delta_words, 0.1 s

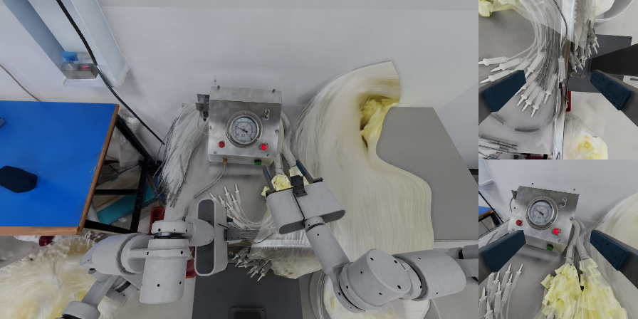R 125 519 223, -21 38 90, 97 -1 23, 94. L -32 635 42, 26 97 2, 5 0 -100, 94. Base. Camera 715, 0 90 44, 100 0 0

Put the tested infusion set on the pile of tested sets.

R right 0 L right 0 tipaway 0 close 6 B500500500
